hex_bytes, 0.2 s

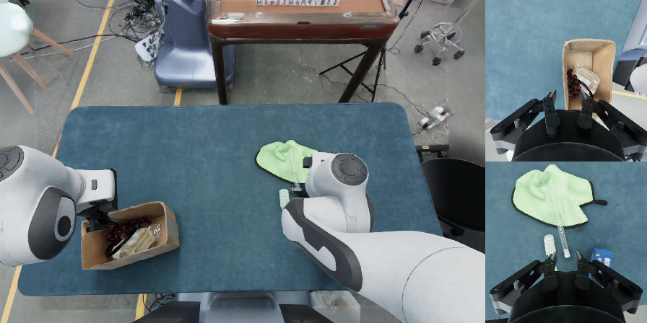R 210 762 196, 1 100 9, 100 0 -9, 39. L -352 651 128, -1 100 0, 22 0 -98, 52. Camera 869, 0 92 38, 100 0 0

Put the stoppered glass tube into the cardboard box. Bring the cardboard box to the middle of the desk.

8397EB86E8168197198937D27DF82F7F48037D563A
